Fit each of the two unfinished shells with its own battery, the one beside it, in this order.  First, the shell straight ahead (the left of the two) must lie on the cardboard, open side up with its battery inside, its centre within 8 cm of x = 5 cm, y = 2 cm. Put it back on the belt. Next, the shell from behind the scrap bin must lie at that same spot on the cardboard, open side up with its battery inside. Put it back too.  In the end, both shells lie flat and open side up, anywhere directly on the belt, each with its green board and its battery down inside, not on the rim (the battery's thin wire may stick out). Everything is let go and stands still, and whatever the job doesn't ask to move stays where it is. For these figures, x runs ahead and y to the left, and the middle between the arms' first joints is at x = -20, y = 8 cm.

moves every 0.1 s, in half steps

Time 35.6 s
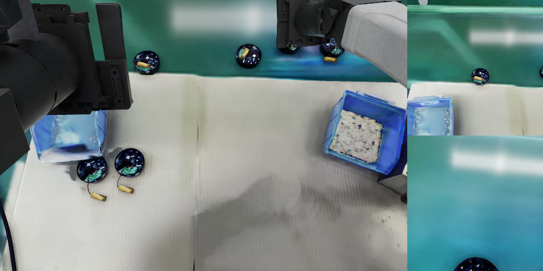C570 R548632357492574567599500511053 L465578298498566575600500502074

R498508498
R498508498
R498508498
R498508498
R498508496
R498508498
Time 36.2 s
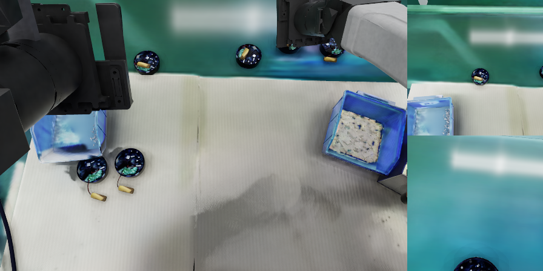C570 R548632357492573568599500511053 L465578298498566575600500502074

R498508496
R500508496496500500504
R500506496496500500490
R500504496498500500493
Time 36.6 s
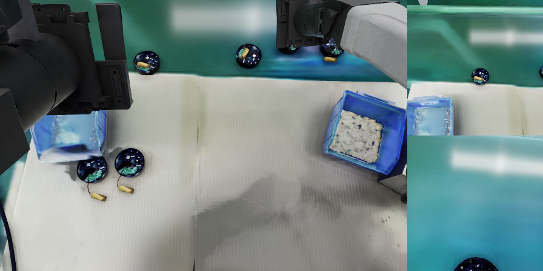C570 R548632357492574567599500511053 L465578298498566575600500502074

R500502498498500500493
R500502496498500500493
hold
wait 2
R500502498498500500521
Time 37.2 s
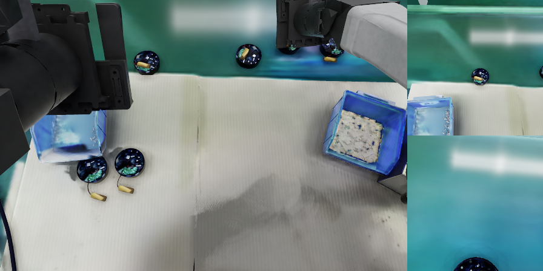C570 R548632357492574567599500511056 L465578298498566575600500502074

R500502498498500500521
R500500500500500500515
R499494506
R499494506
